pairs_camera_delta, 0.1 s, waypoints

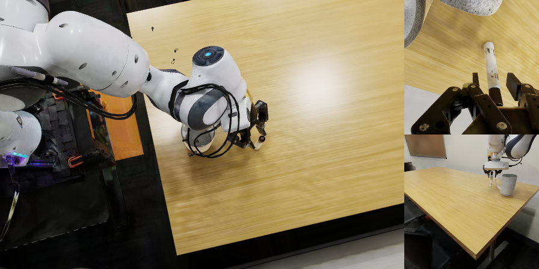R 148 11 1130, 39 52 76, 65 -74 17, 45. Camera 1193, 0 -21 -98

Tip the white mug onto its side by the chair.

position x=-6 y=-12 z=-26 rotation rx=+0.0 ry=+0.0 rz=-0.1 grip=-1
